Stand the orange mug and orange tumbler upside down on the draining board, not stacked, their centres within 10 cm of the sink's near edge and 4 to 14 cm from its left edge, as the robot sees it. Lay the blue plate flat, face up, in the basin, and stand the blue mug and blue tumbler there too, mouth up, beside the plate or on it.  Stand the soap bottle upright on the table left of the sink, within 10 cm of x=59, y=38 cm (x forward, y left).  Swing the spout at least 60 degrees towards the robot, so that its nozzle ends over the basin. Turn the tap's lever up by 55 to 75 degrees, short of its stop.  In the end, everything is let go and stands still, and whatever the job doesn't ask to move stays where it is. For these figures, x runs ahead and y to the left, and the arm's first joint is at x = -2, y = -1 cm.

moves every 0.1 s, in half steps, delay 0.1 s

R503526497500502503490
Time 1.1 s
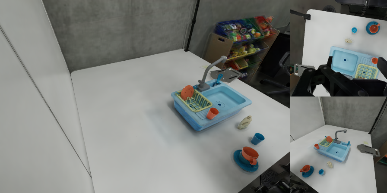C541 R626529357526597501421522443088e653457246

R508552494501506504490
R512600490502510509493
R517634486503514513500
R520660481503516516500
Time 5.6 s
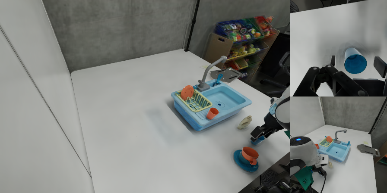C541 R640652345500600500404500471076e642484309

R501498502500500500460
R500498500500500500460
R500500500500500500460
R500500500500500500460
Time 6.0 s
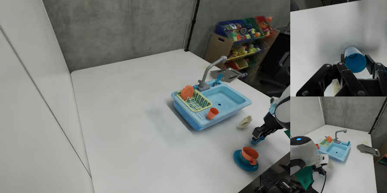C541 R640652346500600500404500471043e642484309

R500500500500500500460
R502500499500500500460
R500500500500500500460
hold
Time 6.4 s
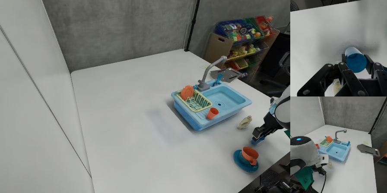C541 R640652346500600500404500471041e642484309

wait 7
R498474501
R497448505
R491404515
R485366517
R471348537497496500490
R455342552497494500490
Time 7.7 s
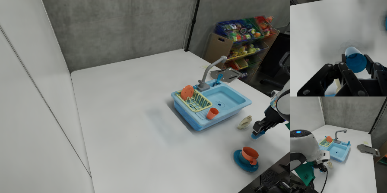C541 R639640352500600502405500470041e642477301

R438358573496494498490
R432378591496494498490
R429402606495492497461
R431420615495492497461
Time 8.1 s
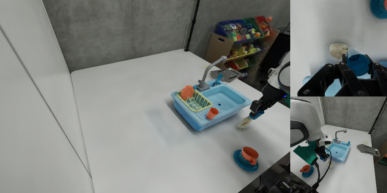C541 R630623363498600502406499466040e641469291

R430438624495490494461
R427452629495490494490
R429484619495490494490
R432512610493492495490
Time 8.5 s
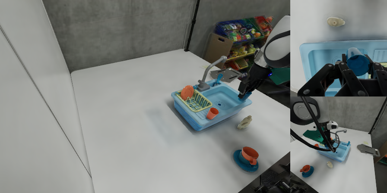C541 R619611381497600503408499461040e639470292

R448554573492494494490
R464586545492496494490
R480604514495498494490
R491610495495498494490
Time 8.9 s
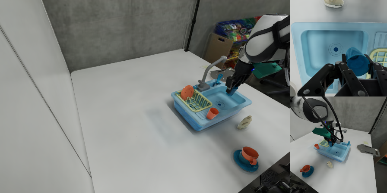C541 R612616392498600501409499458040e635478301

R496606485
R498602481
R496588483
R496576485
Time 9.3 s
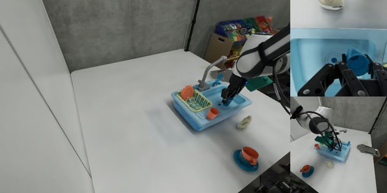C541 R612632389499600499410499457040e632485308

R495552491
R493534495
R494520499
R494514502
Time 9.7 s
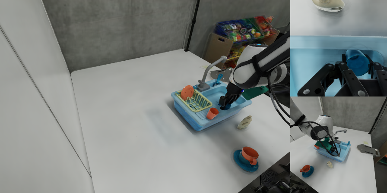C541 R612641387500600499410499457040e631490311

R493508503
R493506503
R494504505
R494504505
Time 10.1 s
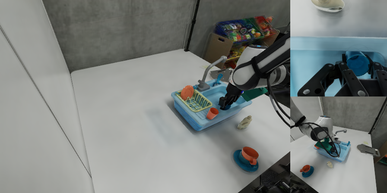C541 R612642387500600499410499457040e631491312

R494504505
R494504502
R496502501
hold
hold
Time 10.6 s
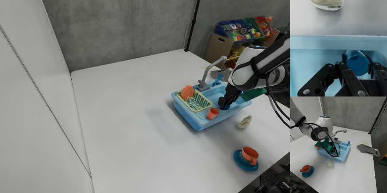C541 R612642387500600500410499457040e630491312

hold
hold
hold
R504500502
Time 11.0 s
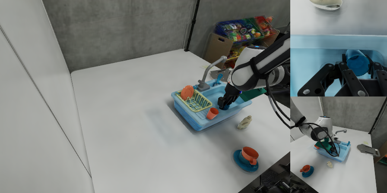C541 R611642387500600500410500457040e630491312

hold
hold
hold
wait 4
R499500498500500500514
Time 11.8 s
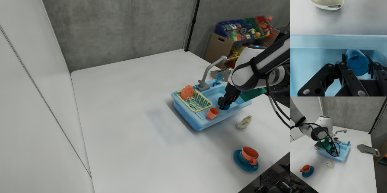C541 R612642387500600500410500457040e630491312

R499500498500500500512
R500500500500500500512
R502500499500500500506
hold
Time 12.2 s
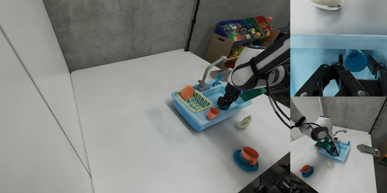C541 R611642387500600500410500457052e630491312

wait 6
R501474504
R500450510
R507420512501492502500
R515396509500482503500
R531402490499464506500
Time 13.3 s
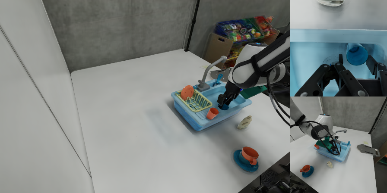C541 R611638390500600502410501456052e631489311

R546416471498448507500
R558440450498432510500
R562460437496422511500
R564472433499416514500
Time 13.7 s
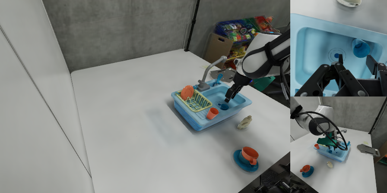C541 R617628390497600503423500436052e637483307

R561476435501412514500
R558480438504412515500
R554482440507412515500
R553482441509412514500
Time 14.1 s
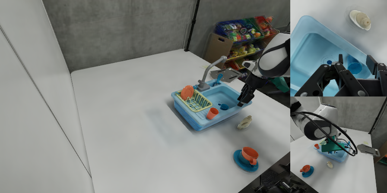C541 R627628383490599500456495410052e649479305

R554484443510412515500
R551486448509416514500
R548486451509422514500
R541492456507430512500
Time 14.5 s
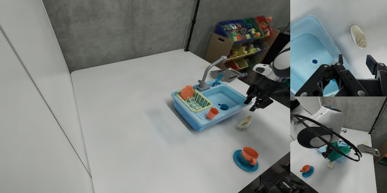C541 R635628376483599497497496400052e658477302

R536496458506434511500
R519504466503454507500
R504514476501470504500
R493510485500484503500
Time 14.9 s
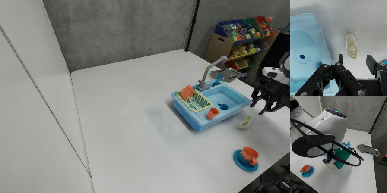C541 R641629372481598495524499403052e665477301

R488506492500490503500
R492500496503492503500
R494496499503494503500
R496494501503494503500
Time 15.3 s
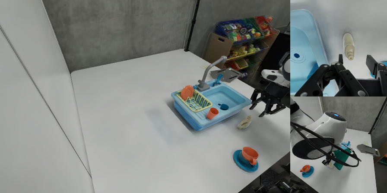C541 R640631370481598493528499404052e665478301

R496494501
R498496501
hold
hold
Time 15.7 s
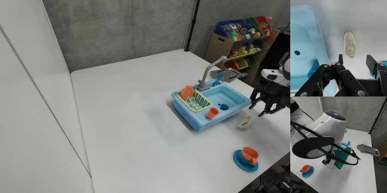C541 R640631370480598493530500405052e666478301

hold
hold
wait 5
R489518496504498486500
R478536495509494472500
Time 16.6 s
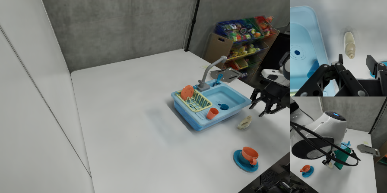C541 R640631370480598494530500405052e665478302

R472550491511492466500
R467554491509492467500
R478544495507496477500
R496536501505498483500
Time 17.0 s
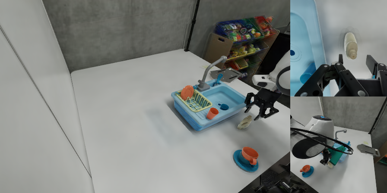C541 R635637368493600498535500406052e656479305

R512528506504502489500
R519526508504502492500
R518526509502502493500
R512526508502502493500
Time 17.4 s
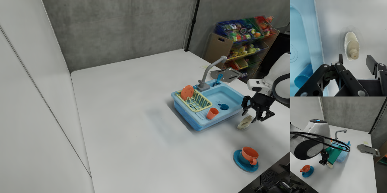C541 R634640368497600499536500407052e652481307

R509526508501502494500
R506528511
R506528511
R507528512
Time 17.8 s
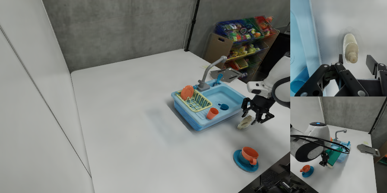C541 R635643367498600499536500407052e651483308

R509530514
R509530514
R509530514
R507530515
